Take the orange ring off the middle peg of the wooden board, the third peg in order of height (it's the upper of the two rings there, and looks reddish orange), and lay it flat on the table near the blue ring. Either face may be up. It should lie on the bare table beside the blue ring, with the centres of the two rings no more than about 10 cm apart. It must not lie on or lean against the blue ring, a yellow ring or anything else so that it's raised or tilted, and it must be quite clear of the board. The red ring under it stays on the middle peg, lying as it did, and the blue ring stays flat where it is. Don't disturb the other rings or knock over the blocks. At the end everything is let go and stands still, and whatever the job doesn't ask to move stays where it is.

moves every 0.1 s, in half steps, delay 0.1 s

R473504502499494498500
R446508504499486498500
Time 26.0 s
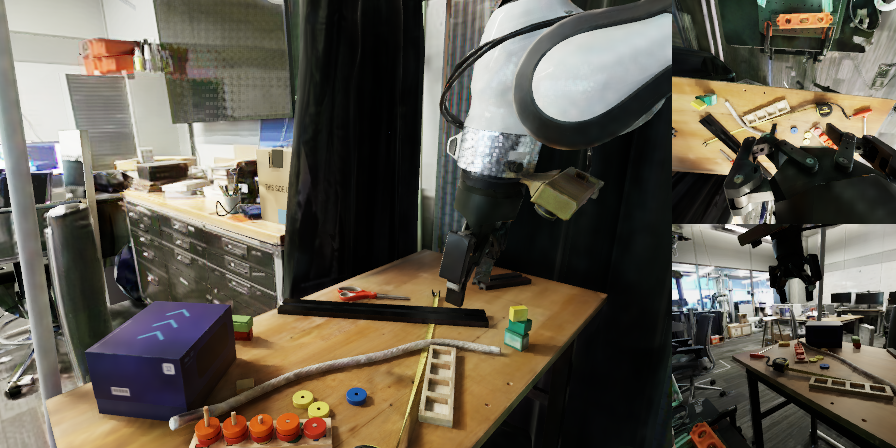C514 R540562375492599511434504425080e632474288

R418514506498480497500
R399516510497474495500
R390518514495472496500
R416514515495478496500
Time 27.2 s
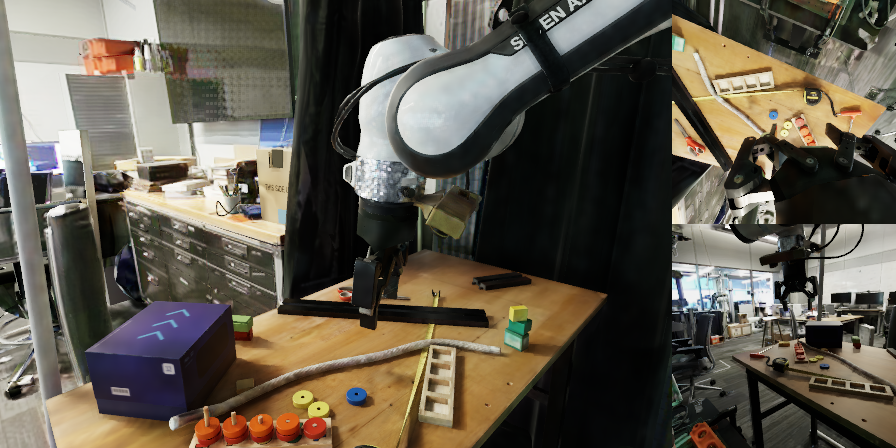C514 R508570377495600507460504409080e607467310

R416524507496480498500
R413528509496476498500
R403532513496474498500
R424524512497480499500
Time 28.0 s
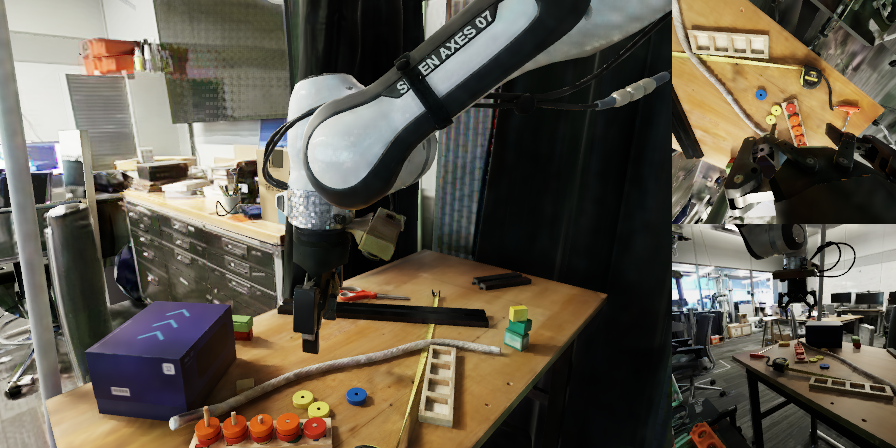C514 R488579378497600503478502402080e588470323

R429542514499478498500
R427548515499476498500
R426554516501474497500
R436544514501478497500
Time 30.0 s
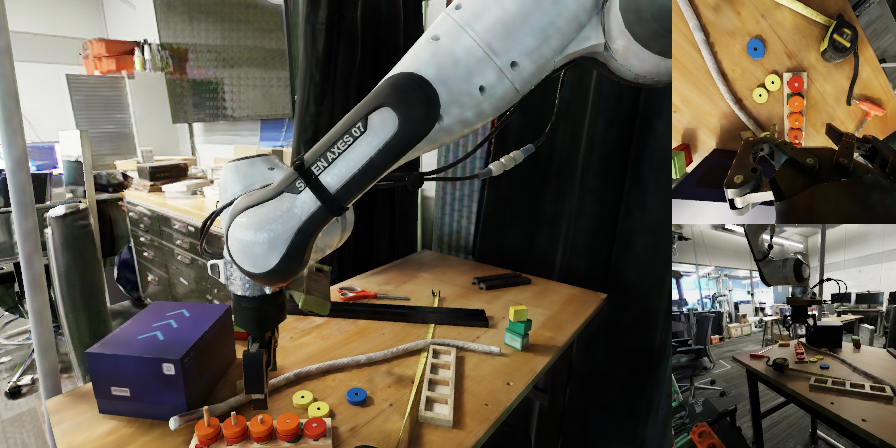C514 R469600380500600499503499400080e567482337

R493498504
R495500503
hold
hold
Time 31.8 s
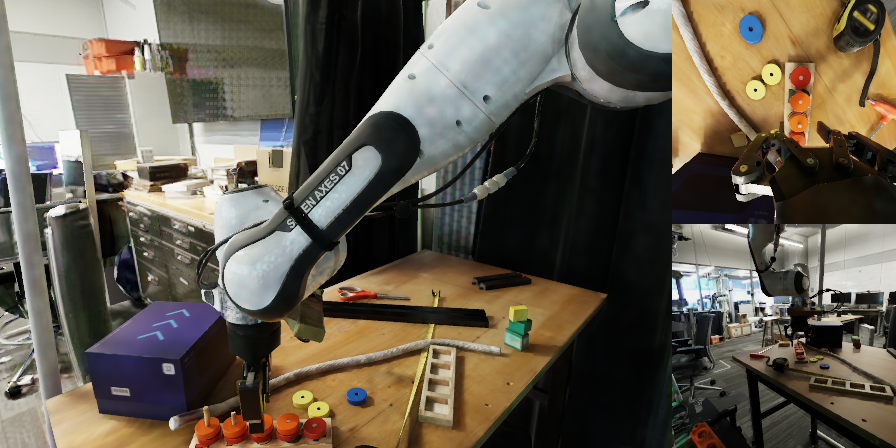C514 R466611379500600499506499400056e562487340

R497516499
R499516498
R499514498
R499510498
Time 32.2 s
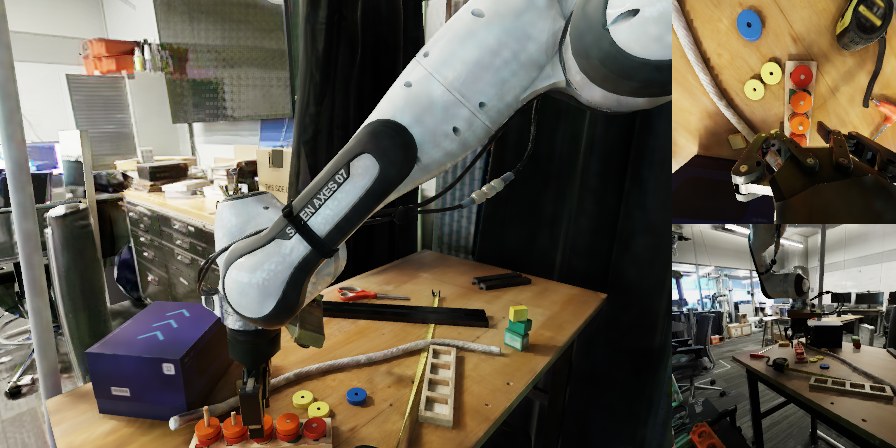C514 R466613379500600499507499400056e561488341

R499504498
hold
hold
hold
hold
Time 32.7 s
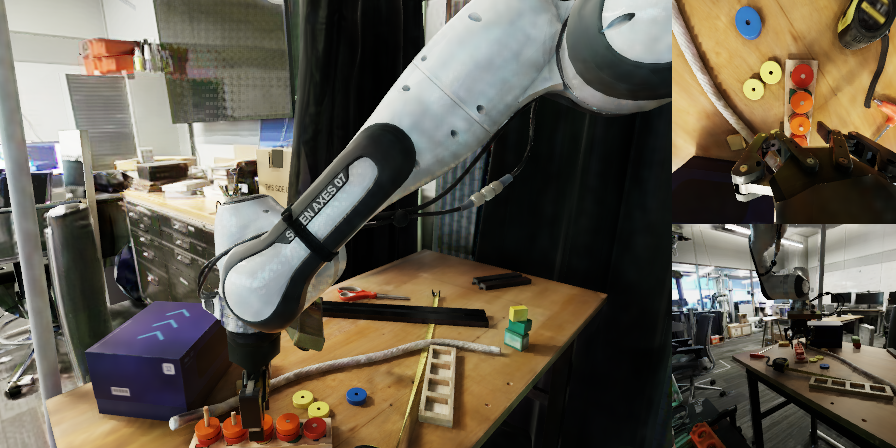C514 R465614379500600499506499400056e560488341

hold
hold
R502500503
hold
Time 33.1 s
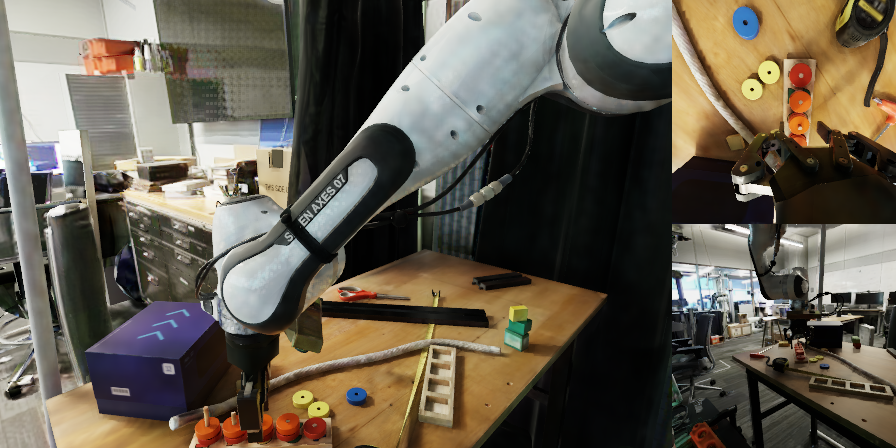C514 R465614379500600499505499400056e560488341

R501500502502500499460
R501500502500500500460
R500500500500500500460
R502500499500500500460
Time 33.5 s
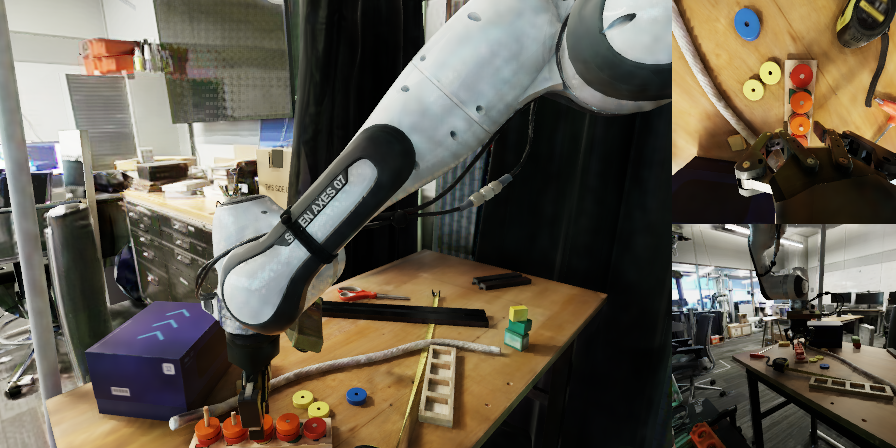C514 R465614379500600500505500400035e560488340

R502500499500500500465
R502500499500500500465
R502500499500500500465
hold
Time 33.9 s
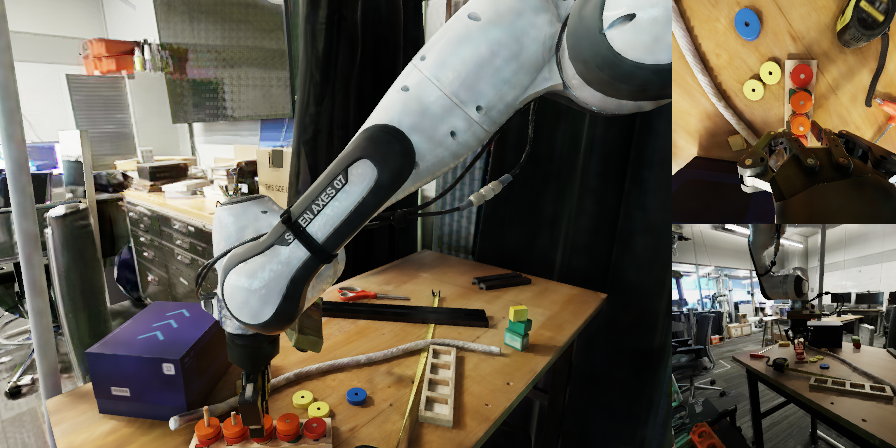C514 R465614379500600500505500400035e561488340

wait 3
R503494498
R507486496
R507474496
R509460495
R509448495
R510440494
R514446492
R513454490
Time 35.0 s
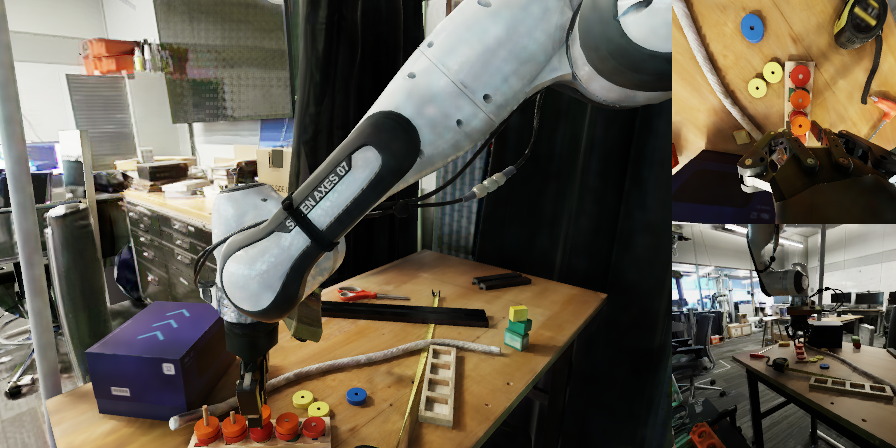C514 R465608380499600501505501400035e562486339

R512468488
R512480488
R512486488
R512488488
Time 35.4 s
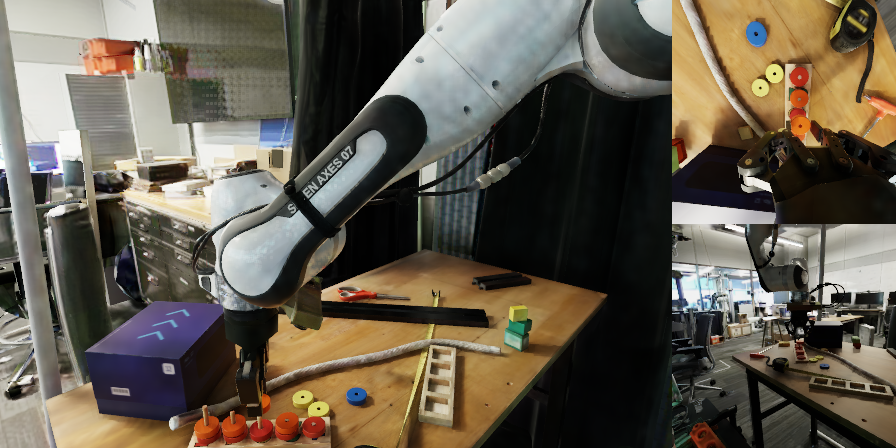C514 R465605380500600501505501400035e563485338

R509488488
R506490490
R504494491
R504498495
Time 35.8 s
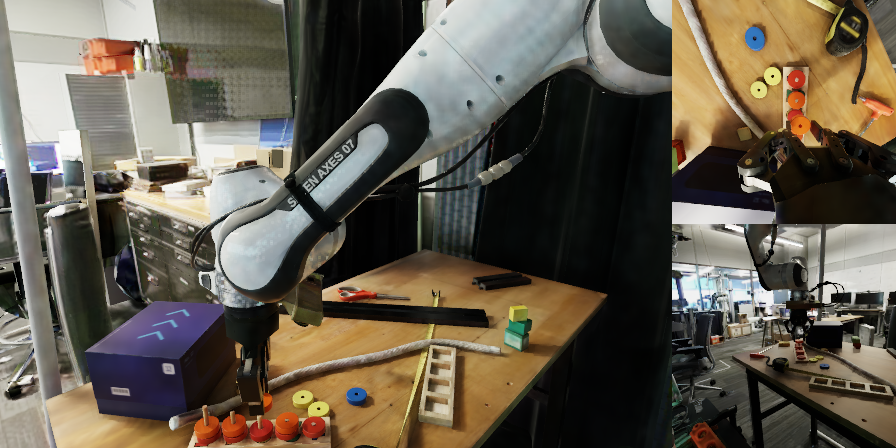C514 R466604379500600500505500400035e564484338

R503502498
R503504501
hold
hold
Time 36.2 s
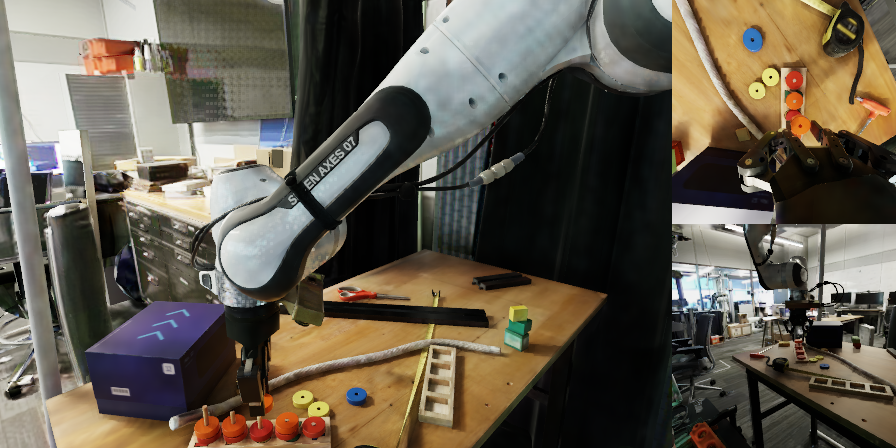C514 R467604378501600500505500400035e564484338

hold
hold
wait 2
R517496513
R535492524
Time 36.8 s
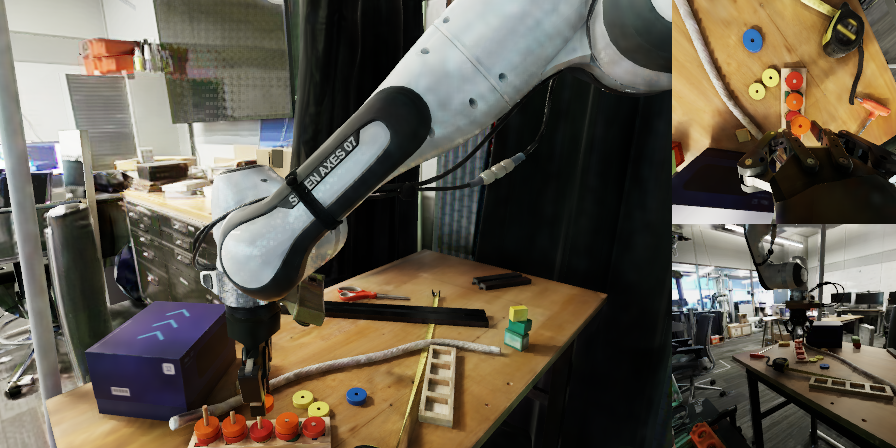C514 R467604379501600500505500400035e565483338

R557490538
R574486547
R576486546
R580488546
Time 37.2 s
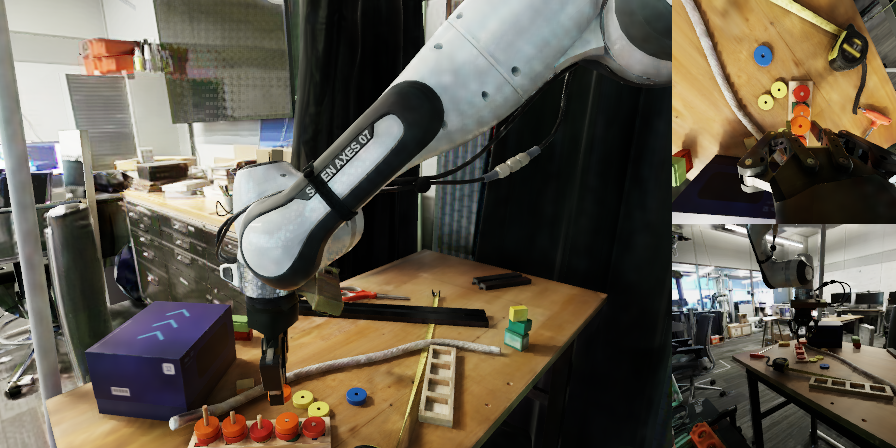C514 R477603386501600499505499400035e570481338

R580492546
R575494542
R576496543
R577498545
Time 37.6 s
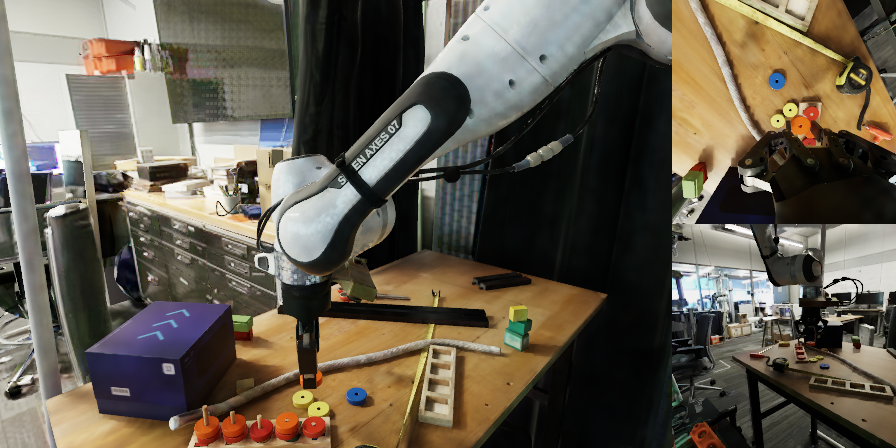C514 R487602392501600499505499400035e575478338

R574500543
R576504546
R577508548
R570508545
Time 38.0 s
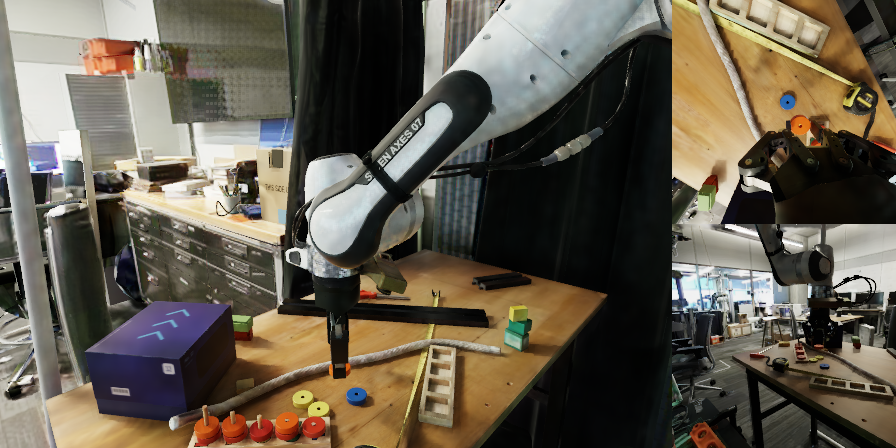C514 R499603399501600499505499400035e579476338

R570518545
R568526546
R561530541
R548538534
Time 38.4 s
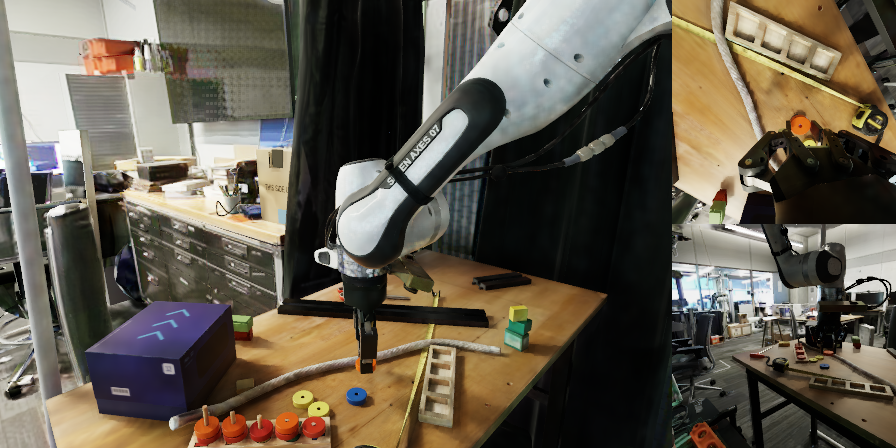C514 R510607405501600499505499400035e582475339

R534542526
R519544521
R508540518
R500538516
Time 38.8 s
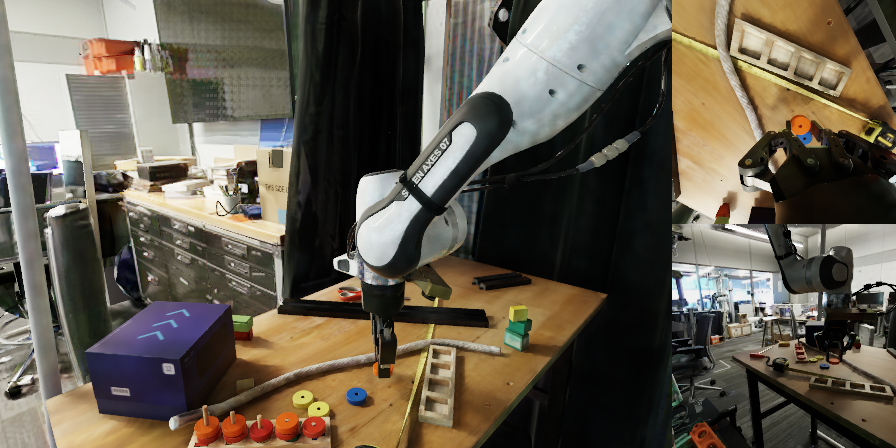C514 R516612407501600499505499400035e583476341

R497536515
R495534515
R495532515
R493528516
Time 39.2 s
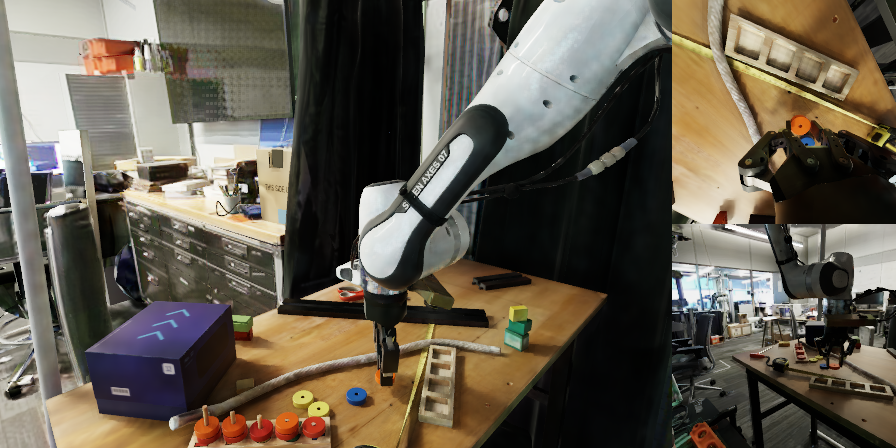C514 R517615407501600499505499400035e581477342

R494528517
R494528517
R494524517
R493518516
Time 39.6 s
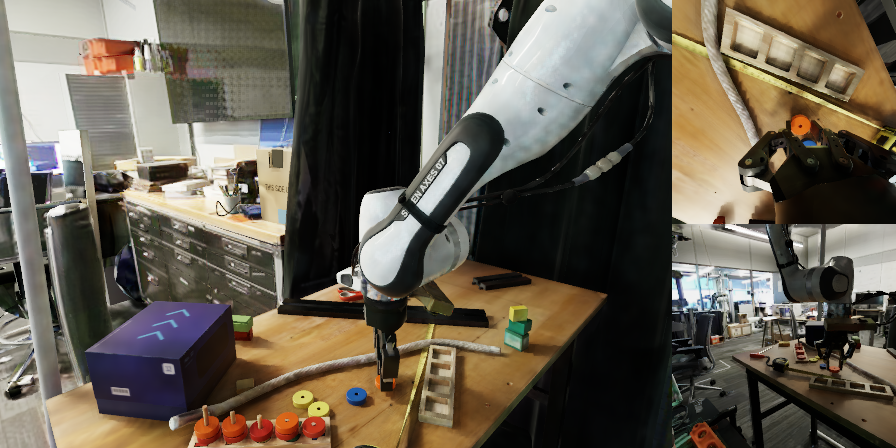C514 R517618407501600499505499400035e580478344

R493514516
R493510516
R493510516
R493510516
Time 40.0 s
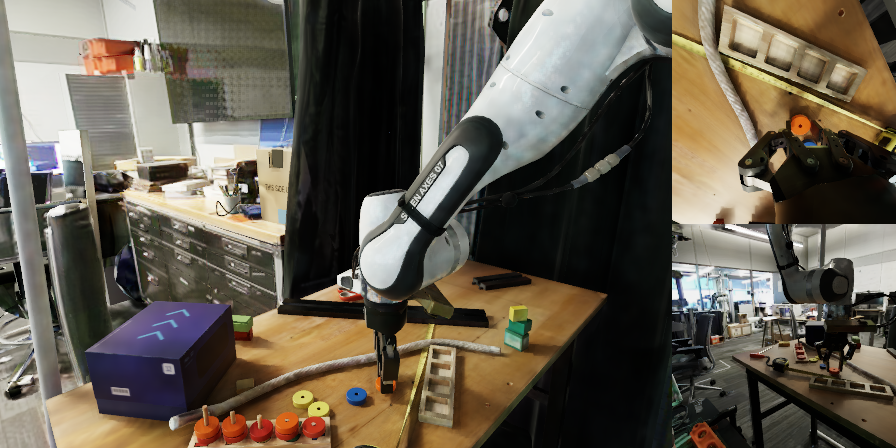C514 R517618408500600499505499400035e580478344

R494510513
R493508511
R492504507
R493500504
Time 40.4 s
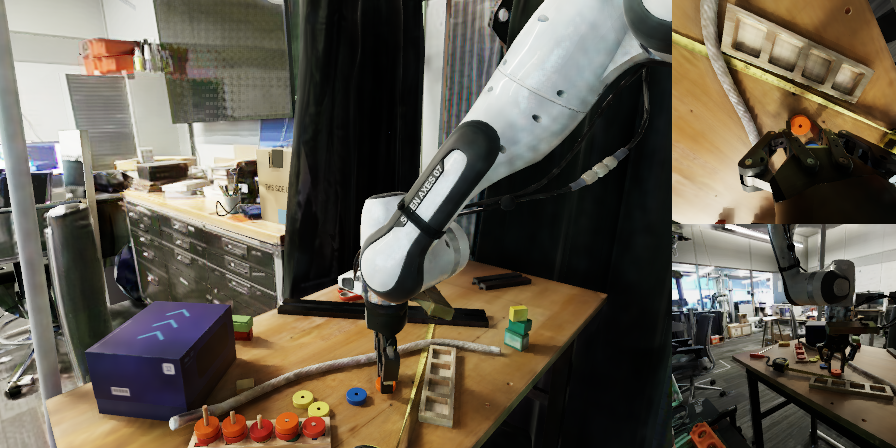C514 R517620409500600500505500400035e579479345

R494498501
hold
hold
hold
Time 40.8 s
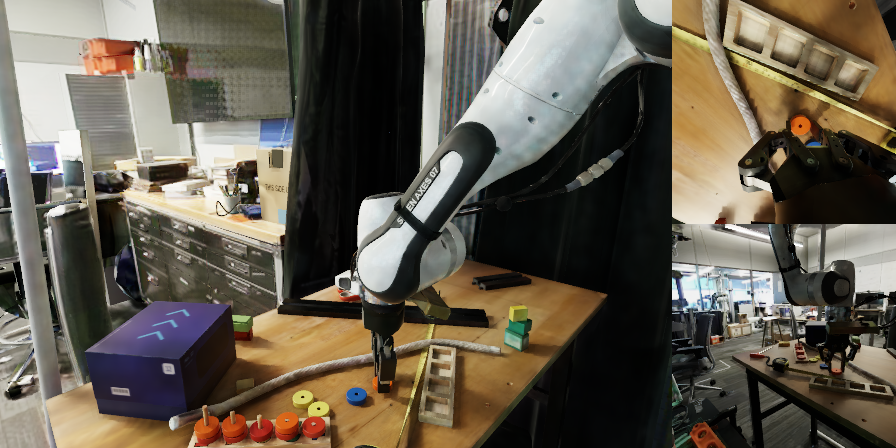C514 R515620409500600500505500400035e579479345

R503500498
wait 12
R502498499500500500514
R502498499500500500514
R502498499500500500514
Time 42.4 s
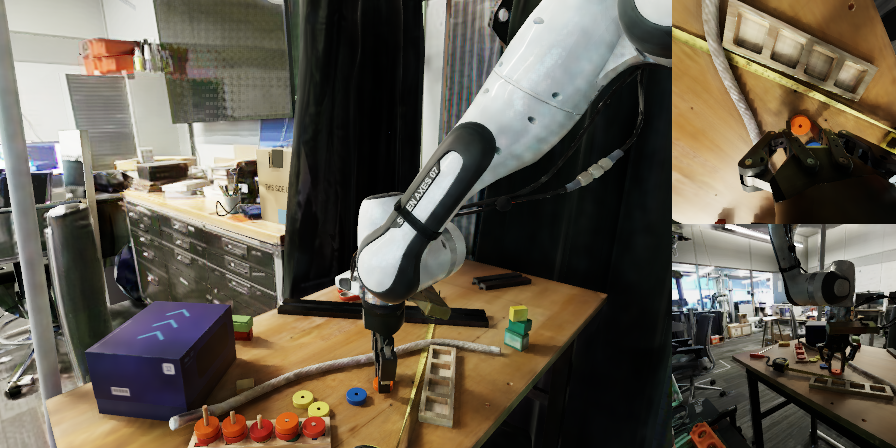C514 R516620409500600500505500400040e579479345

R500498500500500500509
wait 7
R500484500
R500470500
R500440500
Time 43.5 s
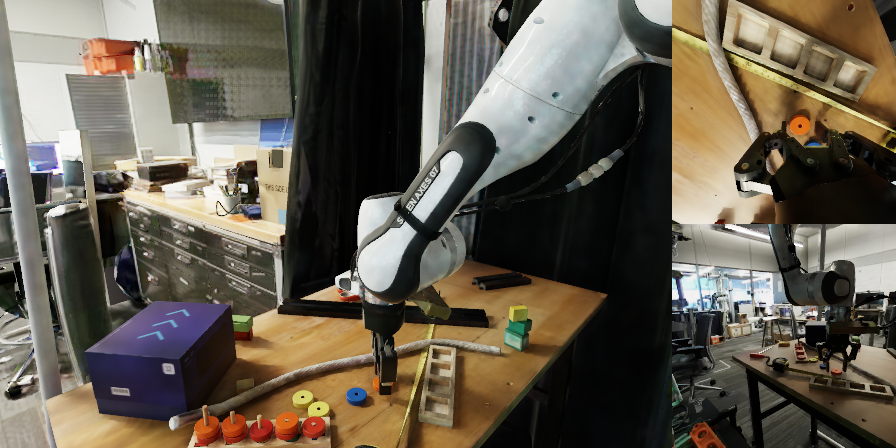C514 R516619409500600499505499400049e580479344

R500416500
R498400501501500502531
R500394500501500502531
R499410498501500502529
